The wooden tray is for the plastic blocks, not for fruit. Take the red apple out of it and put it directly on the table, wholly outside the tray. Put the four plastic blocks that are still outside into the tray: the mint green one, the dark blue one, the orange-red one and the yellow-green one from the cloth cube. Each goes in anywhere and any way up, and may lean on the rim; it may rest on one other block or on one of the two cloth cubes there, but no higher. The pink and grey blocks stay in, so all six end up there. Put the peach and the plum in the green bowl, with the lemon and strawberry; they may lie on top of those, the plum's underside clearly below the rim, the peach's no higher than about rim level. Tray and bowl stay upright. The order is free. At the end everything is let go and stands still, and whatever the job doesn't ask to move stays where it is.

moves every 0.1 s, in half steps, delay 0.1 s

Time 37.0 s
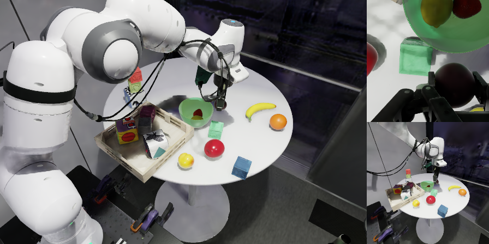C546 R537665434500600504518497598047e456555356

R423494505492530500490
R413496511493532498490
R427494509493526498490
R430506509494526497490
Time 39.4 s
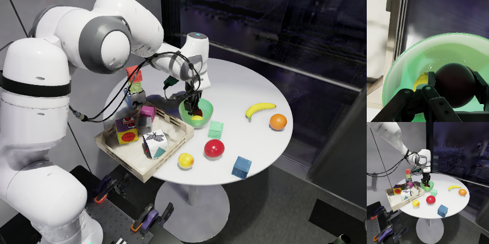C546 R511682444499600501546500589046e449556362

R500500494
R502500493
R505498493
R503498494
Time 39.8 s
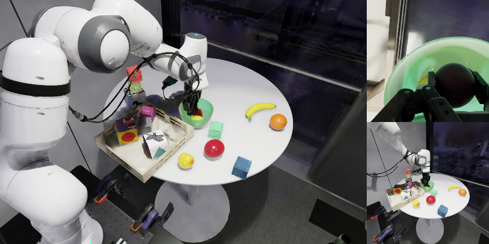C546 R511682444500600500548500587046e448556363

R503498497
R499496499
R499498499
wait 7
R499496499501500501514
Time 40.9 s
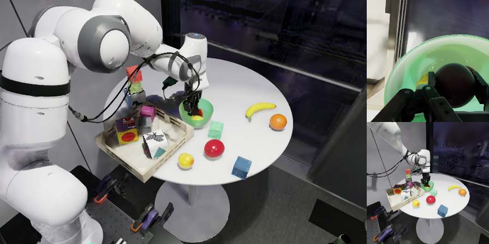C546 R511682444500600500548500587046e448556363

R499496499501500501514
R500476500501500501514
R500458500501498501508
R513428488500496500507
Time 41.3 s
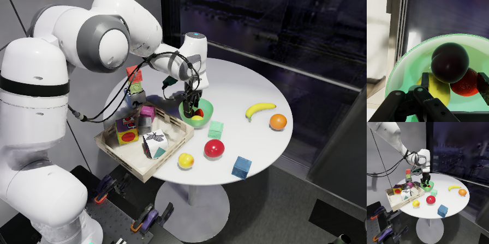C546 R511681444501600500548499587061e448556362

R524406473499492501507
R542416451497488503517
R555434439498482504512
R564456431497480506509
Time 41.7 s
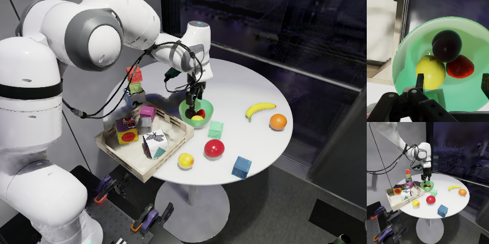C546 R515671442502600501547498588071e446552358

R551478443497482506500
R548500446497482506500
R549514447497480506500
R552522444498480504500
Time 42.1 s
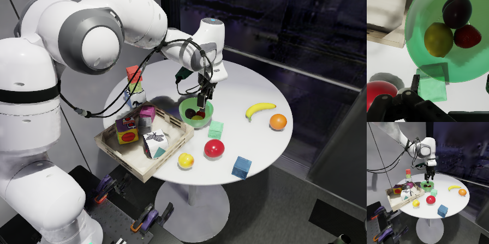C546 R525665432502600501541498591080e448550353

R548520454498482504500
R538532468498484504500
R529540482500486503500
R524548491500488503500
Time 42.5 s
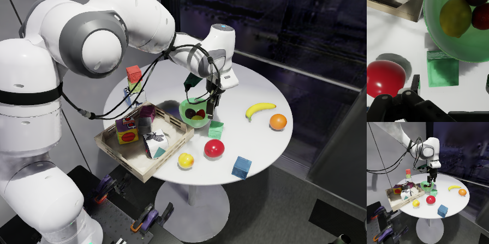C546 R531666424501600500536500593080e451550351

R523550495501488501500
R523546498501490501500
R521538502503492503500
R520532504503492503500
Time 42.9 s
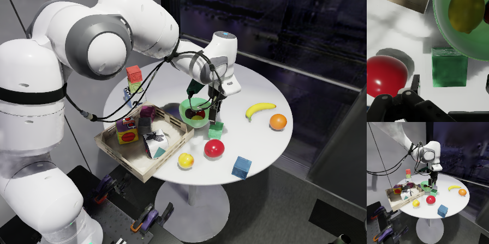C546 R533671422501600499532501595080e452551352

R520530504504492502500
R518528505504492502500
R518530505504494502500
R514526506503494503500
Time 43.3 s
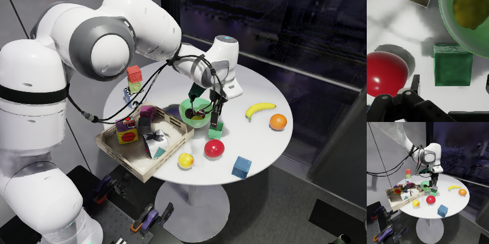C546 R535674420501600499530501595080e454552353

R511522509503494503500
R511518512503494503500
R511514512504496502500
R511514512504496502500
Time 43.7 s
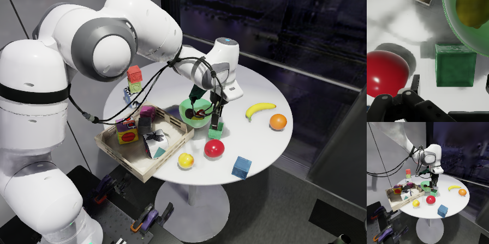C546 R535676420501600498530501595080e454553353

R511514512504496502500
R508514512504496504500
R508510512
R507504510
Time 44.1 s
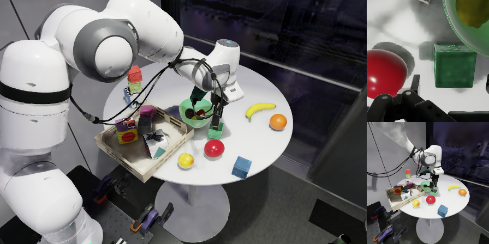C546 R536677420500600499528500596080e455554354

R504500507
R500498506
R497496503
R496496498
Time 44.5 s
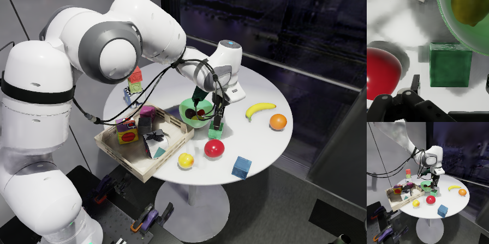C546 R537678422500600501528499596080e456555354

R496498496
R496498496
R495498494
R496498496
R497498497
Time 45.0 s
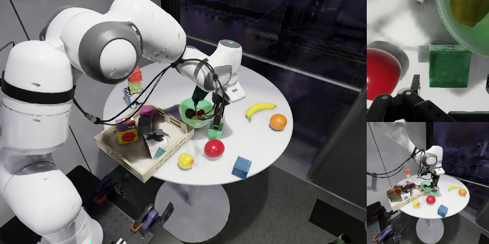C546 R537678422500600501528499596080e456555354

R497498497
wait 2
R499514499
R499530499
R499540499
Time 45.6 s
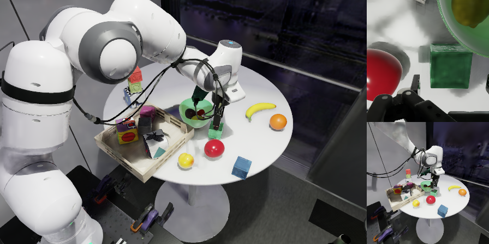C546 R536678421499600500528500596080e456555355

R500546500
R501544501
R505540506
R507534507503500494500
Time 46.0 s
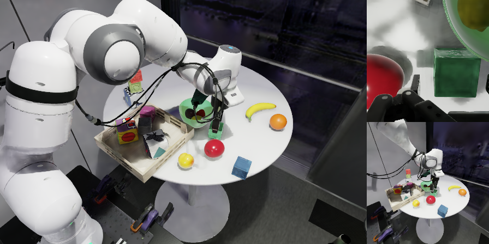C546 R536683420498600499528502596080e457556356

R507532507503500494500
R505530506503500494500
R505530506503500494500
R504524507503500494500
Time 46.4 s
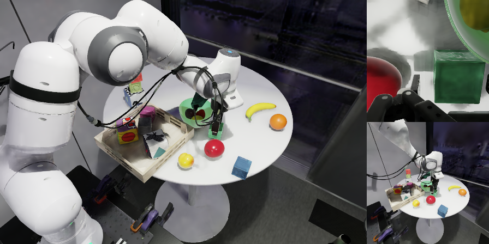C546 R536686420498600499528502596080e458558357

R504518507
R503512506
R503510506
R503510506
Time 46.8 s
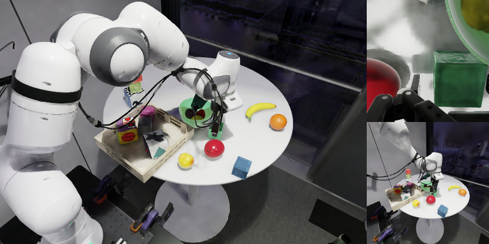C546 R536687421498600499528502596080e459559358

R501510504
R501508501
hold
hold
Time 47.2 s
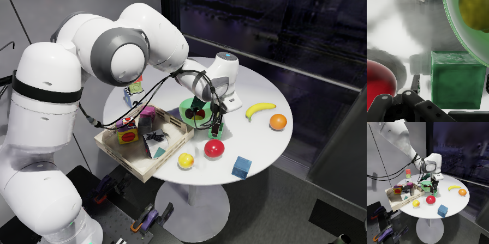C546 R536689421500600500528500596080e459559358

hold
hold
hold
R500498500500502500460
R500496500500502500460
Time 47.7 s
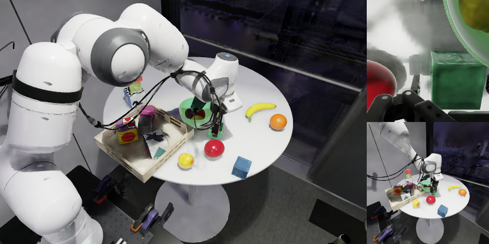C546 R536689421500600500528500596078e459559358

R500496500500502500460
R500496500500500500460
R500496500500500500460
R499496499500500500460
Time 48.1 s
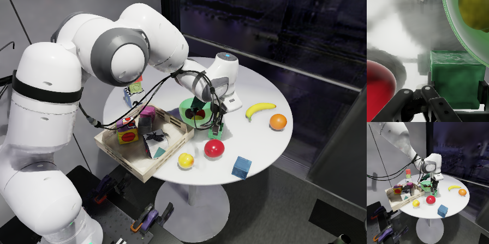C546 R536689421500600500528500596046e459559358

R499496499500500500460
R499496499500500500460
R499476499500500500460
R499458499
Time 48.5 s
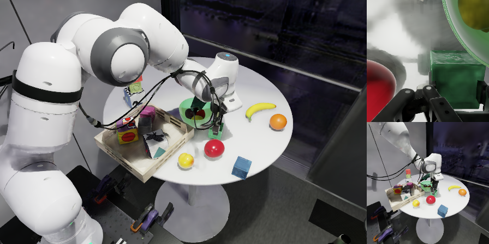C546 R537689421500600500528500596045e459558358

R499430499
R496408496
R492386491
R492372488
